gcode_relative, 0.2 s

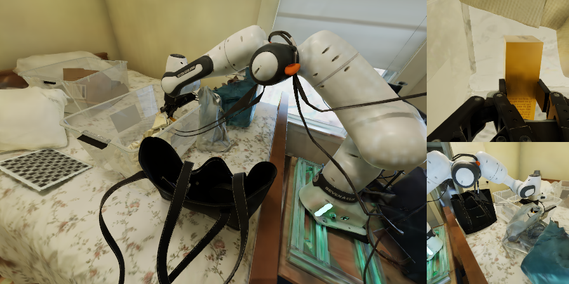R 821 -137 130, 25 2 -97, 1 100 3, 37. Camera 256 481 603, 31 -72 -62, -89 -44 6

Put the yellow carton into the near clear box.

G91 G1 X-1.1 Y0.1 Z-13.5 A0.1 B0.6 C0.3 S0.0
